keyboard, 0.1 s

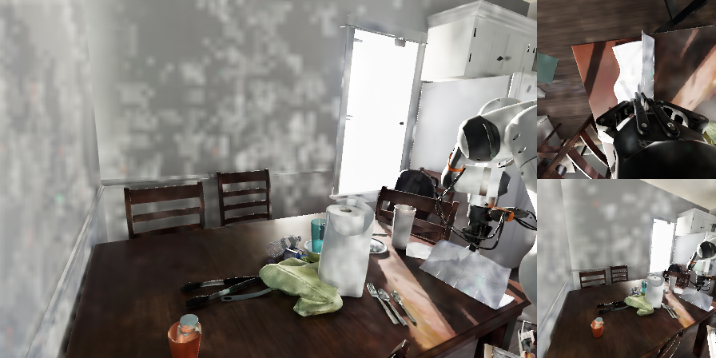R 790 439 947, 3 100 -1, -94 3 -34, 9. Camera 587, 1 22 98, 100 -5 0

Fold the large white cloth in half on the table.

> d8 f10 w4 x9
